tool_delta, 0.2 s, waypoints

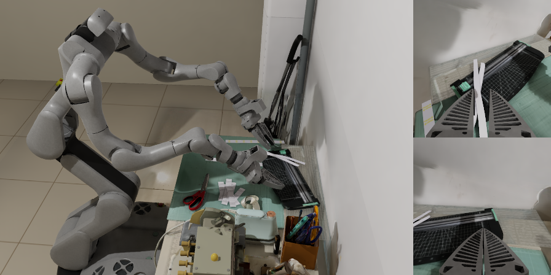R 291 1184 1392, 81 59 3, 2 2 -100, 0. L 280 1183 1675, 58 73 -37, -52 -1 -85, 30. Camera 1266, 0 56 83, 100 0 0

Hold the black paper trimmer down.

R505500506500500499500 L507493503501500500501
